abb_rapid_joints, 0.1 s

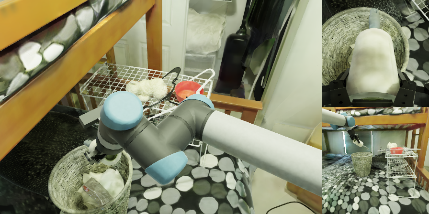R joints -156 -74 77 -120 -97 11, 606 382 441, 46 7 -89, 19 -98 2, 55. Camera 144 470 989, 66 -38 -65, -50 -87 0
MoveAbsJ [-156.2,-74.1,77.0,-119.7,-96.8,11.2], vmax, fine, tool0;
g_MoveTo 54.9;

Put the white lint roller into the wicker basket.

MoveAbsJ [-156.7,-73.1,77.3,-119.5,-95.4,9.7], vmax, fine, tool0;
g_MoveTo 15.4;
